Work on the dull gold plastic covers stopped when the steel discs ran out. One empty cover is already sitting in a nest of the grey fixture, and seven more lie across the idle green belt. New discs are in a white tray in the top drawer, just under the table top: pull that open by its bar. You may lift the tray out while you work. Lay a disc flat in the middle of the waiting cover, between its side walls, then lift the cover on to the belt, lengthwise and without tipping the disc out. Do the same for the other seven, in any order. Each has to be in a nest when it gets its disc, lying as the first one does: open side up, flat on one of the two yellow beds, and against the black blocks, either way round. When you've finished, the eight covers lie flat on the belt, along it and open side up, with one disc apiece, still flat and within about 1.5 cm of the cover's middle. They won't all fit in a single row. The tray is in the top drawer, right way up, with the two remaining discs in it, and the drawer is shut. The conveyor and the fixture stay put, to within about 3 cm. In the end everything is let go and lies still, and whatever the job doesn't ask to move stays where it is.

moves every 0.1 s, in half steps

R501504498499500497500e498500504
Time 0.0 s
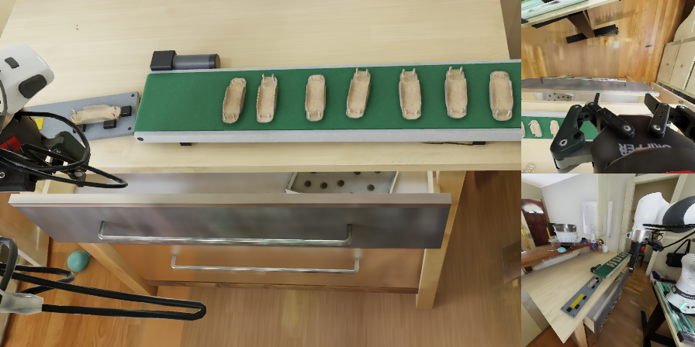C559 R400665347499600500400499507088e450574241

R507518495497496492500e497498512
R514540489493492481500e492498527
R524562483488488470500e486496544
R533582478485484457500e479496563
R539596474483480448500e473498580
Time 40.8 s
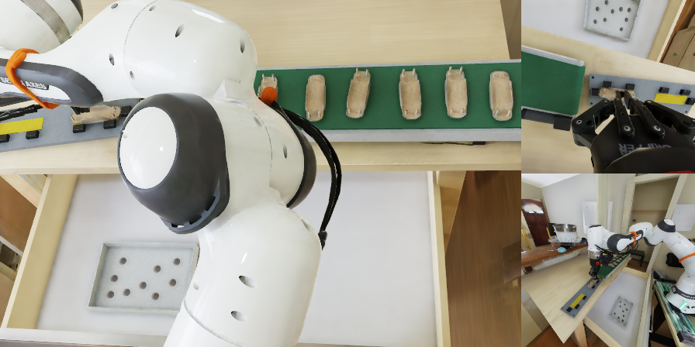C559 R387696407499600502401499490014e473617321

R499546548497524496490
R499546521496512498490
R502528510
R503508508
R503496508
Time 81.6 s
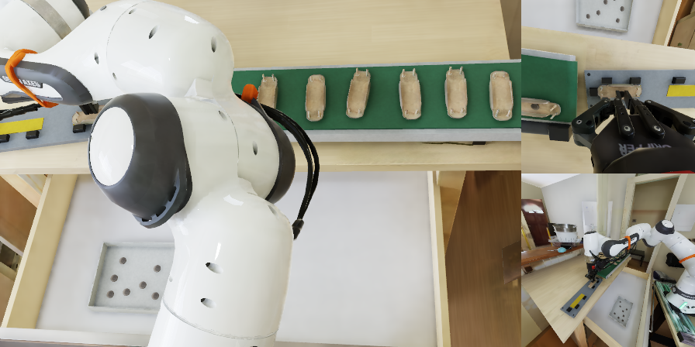C559 R387704411500600500400500499014e466618323

R504496497
hold
hold
R500502496
R500502496
R500502496
R500502496
R500502496
R500502496
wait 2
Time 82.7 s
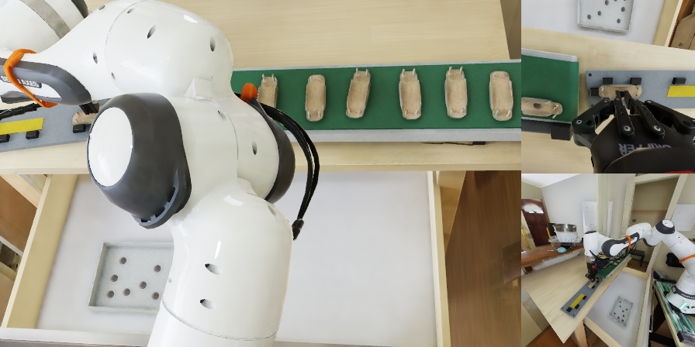C559 R387704411501600500400501499014e466617323

hold
hold
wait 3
R498510504502498501490
R497522505502496501490
R497528505
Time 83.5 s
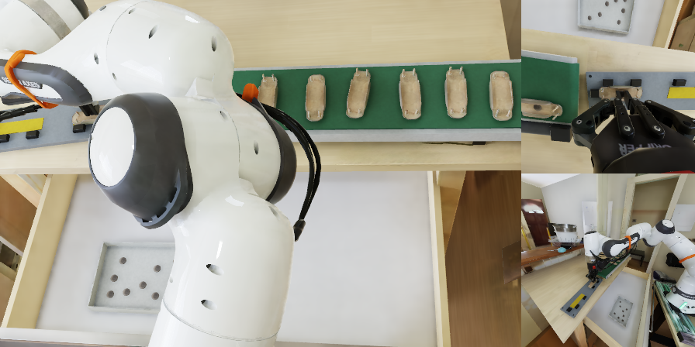C559 R387704410501600499400501499014e467617323

R497532505
R496526509
R495522511
R494516513
R494514513
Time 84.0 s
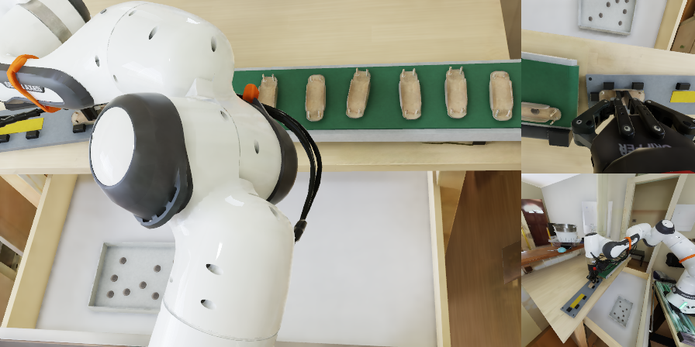C559 R387706409501600499400501498014e467617323

R495514515
R495514515
R495514511
R495510506
R496504505
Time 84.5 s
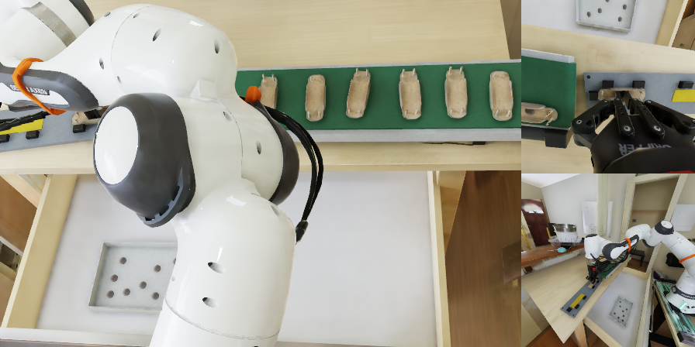C559 R387708410500600500400500498014e467619323

hold
R499496502
R499496502
R499496502
R499496502
R499496502
R499496502
R499496502
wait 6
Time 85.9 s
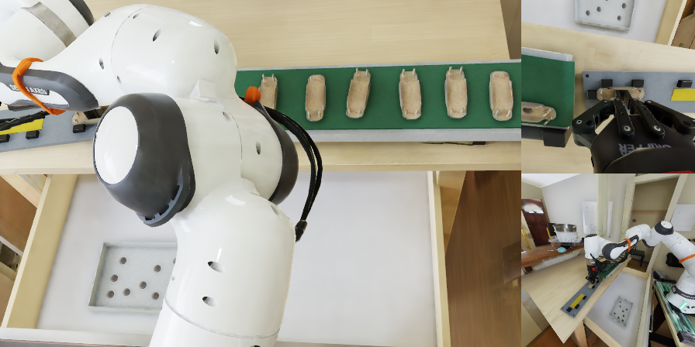C559 R386708411500600501400500497014e467619324

R503500499498500499514
R503500499498500499509
R503500499498500499509
hold
R502502496
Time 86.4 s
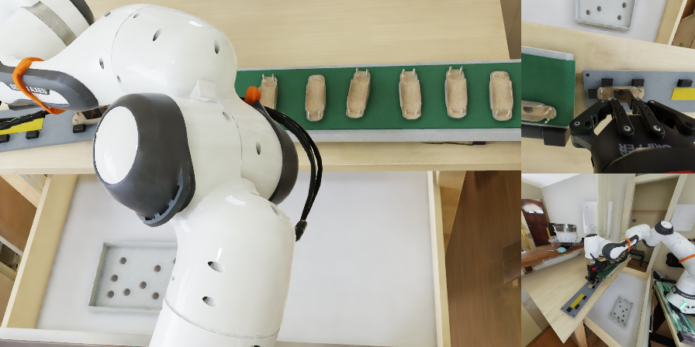C559 R387708411500600501400500497022e467619324

R502502496
hold
hold
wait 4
R501484498
R501468498
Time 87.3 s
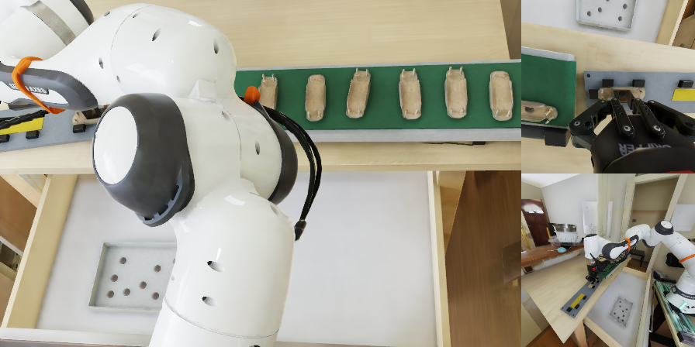C559 R387707411500600500400500497022e467619324

R501458498499496502500
R499452497500492500500
R502460496500464500500
R503472495500438500500
R504482495500412500500
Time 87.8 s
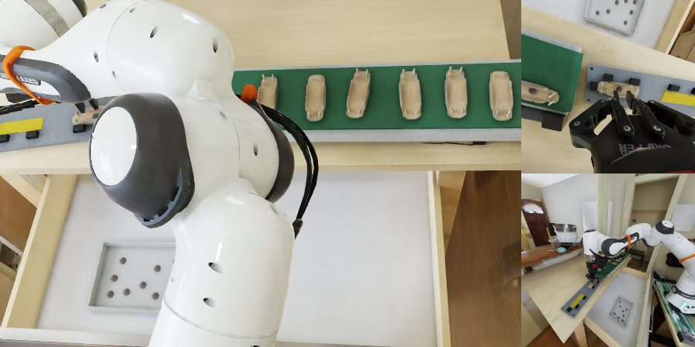C559 R386702411500600500403500477022e466618323

R506490496500396500500
R506494501502388501500
R505498504501384503500
R504502506503382504526
R503504508503380504526
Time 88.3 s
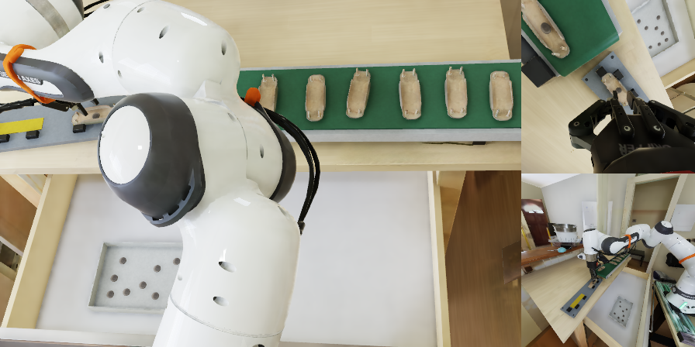C559 R387701410501600499443500418030e468620324

R503504508503386504523
R501502507503394504514
R501498507503418504505
R501496507503438504500
R502494510503464504500
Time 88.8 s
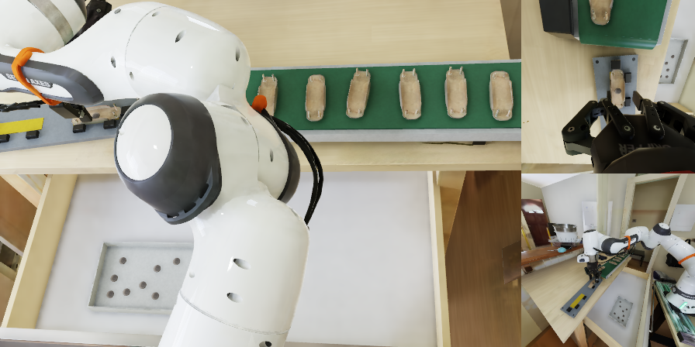C559 R387702410501600498497498400049e469623325

R502494510505480504500
R502494510505492504500
R502494510505496504500
R500494509
R500494509
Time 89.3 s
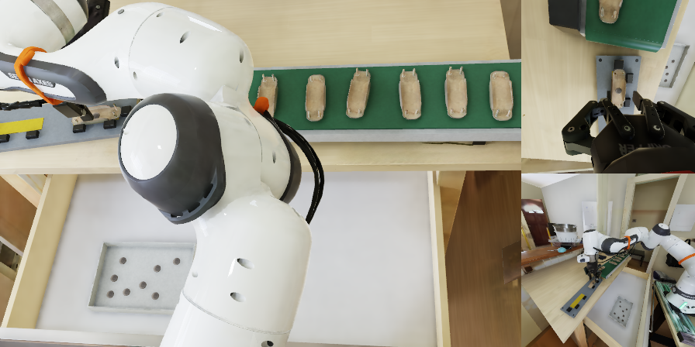C559 R387702410501600498502498400049e469624325

R502494505
R501498503
hold
R500502496
R498502495
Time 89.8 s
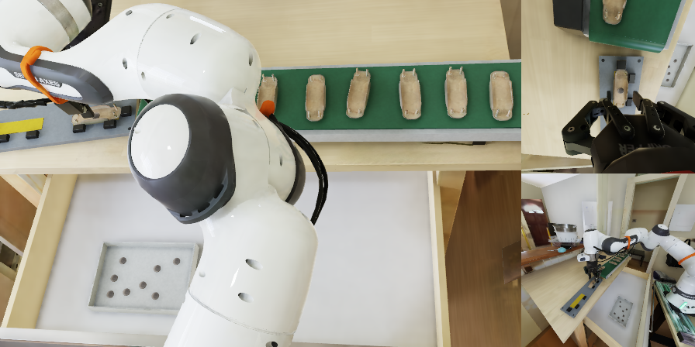C559 R387701411499600500503500400049e471625325

R500500496
hold
hold
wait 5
R497512501
R496528500
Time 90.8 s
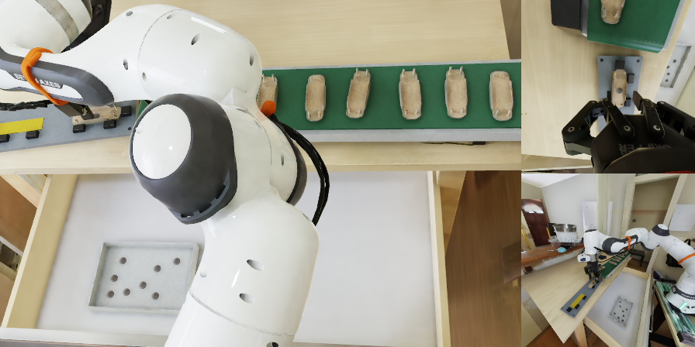C559 R387702410499600500503500400049e471625325

R497538501
R496546503
R496538503
R494526504
R494516504
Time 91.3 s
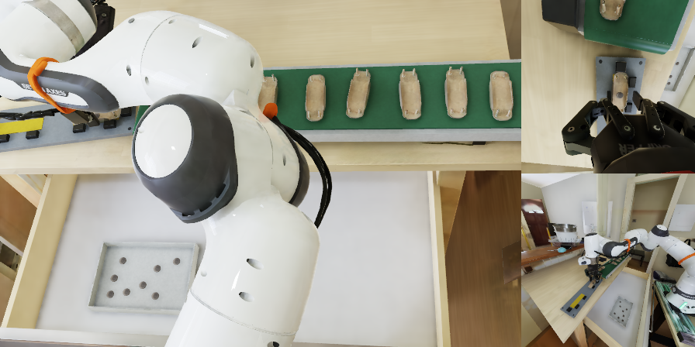C559 R388707410500600500504500400049e472626326

R493512505
R493510505
R494510504
R494510504500504500467
R495508502500502500467
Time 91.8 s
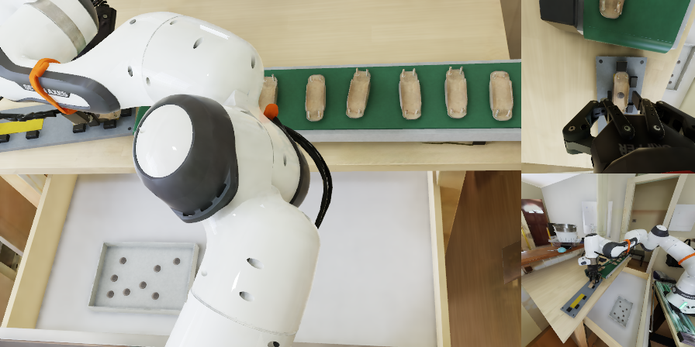C559 R387707410500600500503500400041e472627326

R495506502500502500470
R495502502500500500480
R496502498498500499484
R496502498498500499484
R496502498498500499484
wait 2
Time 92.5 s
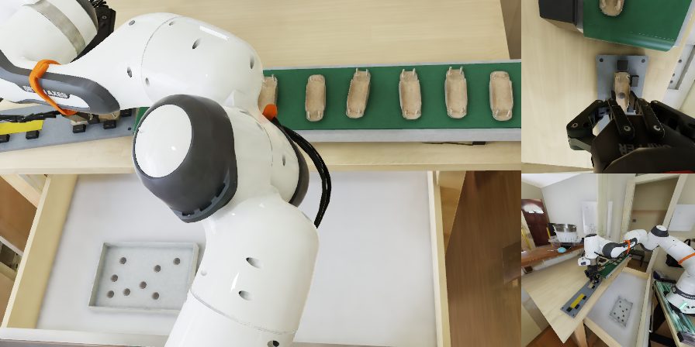C559 R387708411500600501503501400032e471627326

hold
hold
R502484501
R500466504
R505418503
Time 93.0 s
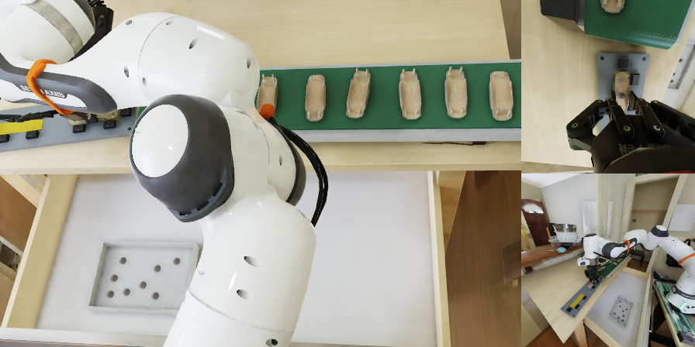C559 R386707411500600501503501400032e471626326

R512374499
R551362487498504499490
R594368476499506497490
R647408462499510497490
R682450450499512497490
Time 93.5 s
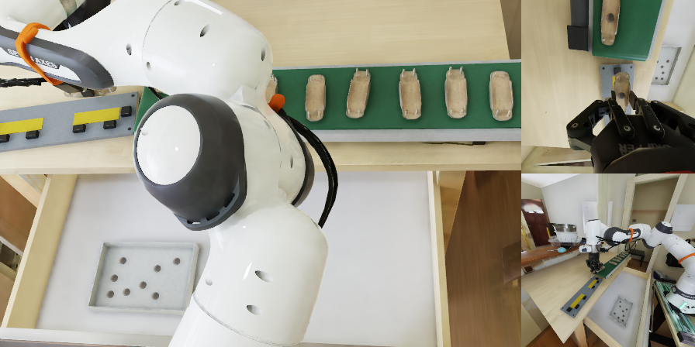C559 R396688411499600500496500400032e476620321

R695486436499512497490
R692506428499510497490
R644532436501506498490
R599552446503502499490
R548552461
